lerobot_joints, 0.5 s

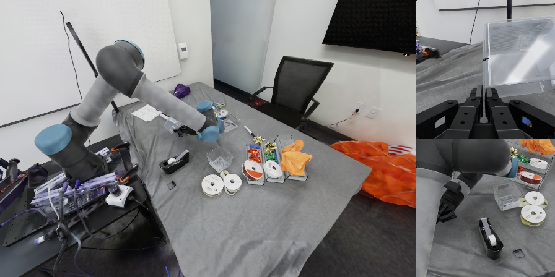R joints -209 -38 81 -60 -67 -169, 487 -9 69, -58 77 -26, 81 59 -8, 3. Camera 272 -718 627, 39 63 -67, 82 -57 -6
{"j1.pos": -209.2, "j2.pos": -38.2, "j3.pos": 81.5, "j4.pos": -59.8, "j5.pos": -67.2, "j6.pos": -168.9, "grip.pos": 4}

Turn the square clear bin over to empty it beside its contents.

{"j1.pos": -208.6, "j2.pos": -41.8, "j3.pos": 84.9, "j4.pos": -59.8, "j5.pos": -66.6, "j6.pos": -168.7, "grip.pos": 1}
